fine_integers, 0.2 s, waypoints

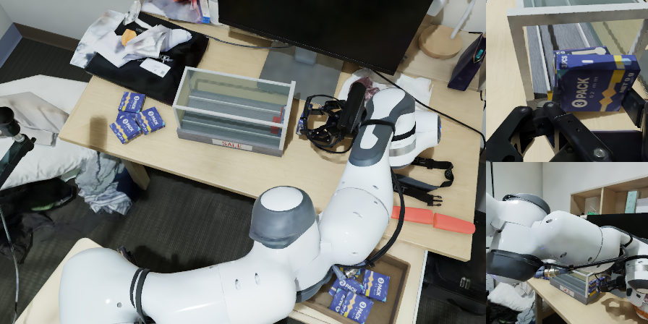R 676 -138 113, 3 86 -50, 100 0 5, 64. Camera 49 -212 1122, 39 17 -90, 40 -92 0
67552,-13794,11287,-15764,-16164,-9573,6375

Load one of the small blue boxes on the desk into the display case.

67866,-13040,9938,-16329,-15997,-9255,6321
